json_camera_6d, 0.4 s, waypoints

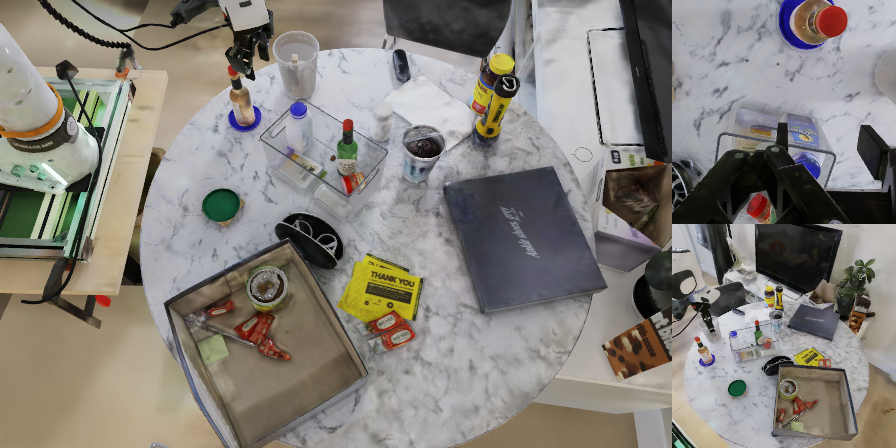R -168 -337 1002, 2 43 90, 45 -81 38, 55. Camera 974, 0 -45 -89
{"arm": {"position": [-0.168, -0.337, 1.002], "rotation": [-0.893, -0.398, 0.207, 0.449, -0.811, 0.375], "gripper": 0.055}}

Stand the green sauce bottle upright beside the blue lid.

{"arm": {"position": [-0.010, -0.245, 0.970], "rotation": [-0.894, -0.399, 0.204, 0.448, -0.800, 0.399], "gripper": 0.055}}
